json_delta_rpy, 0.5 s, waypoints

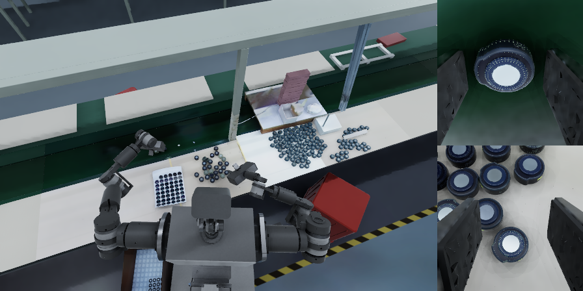R 434 -103 59, 50 40 -76, 63 -77 1, 37. L 585 396 9, 24 -2 -97, 12 99 1, 43. Camera -134 -15 1278, 52 0 -86, 2 -100 1

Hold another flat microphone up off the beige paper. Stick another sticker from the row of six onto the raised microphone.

{"right": {"grip": 0.42}, "left": {"position": {"x": -18.0, "y": -11.1, "z": 43.0}, "rotation": {"roll": 2.5, "pitch": 1.7, "yaw": -0.5}, "grip": 0.37}}
